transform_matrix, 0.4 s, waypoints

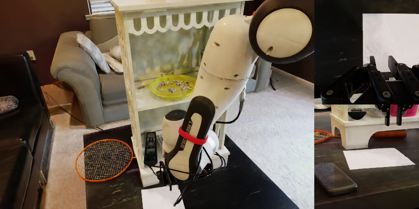R 549 168 101, 5 -2 -100, 46 89 0, 29. Camera 126 532 798, 71 -50 -51, -59 -80 -4
matrix: -0.888 0.458 0.045 0.549 0.457 0.889 -0.024 0.168 -0.051 -0.001 -0.999 0.101; gripper: 0.029

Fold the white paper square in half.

matrix: -0.884 0.466 0.044 0.534 0.466 0.885 -0.023 0.143 -0.050 0.001 -0.999 0.025; gripper: 0.030
